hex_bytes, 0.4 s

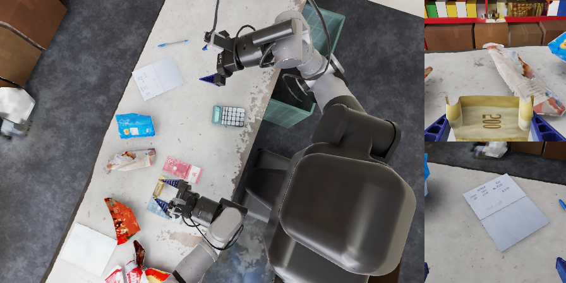R -30 688 332, -81 58 7, 9 0 100, 103. L -188 790 -89, -90 24 36, 37 1 93, 64. Camera 921, 0 99 11, 100 0 0

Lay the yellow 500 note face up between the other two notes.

8008008008008008000006548006C77FE6148069D2
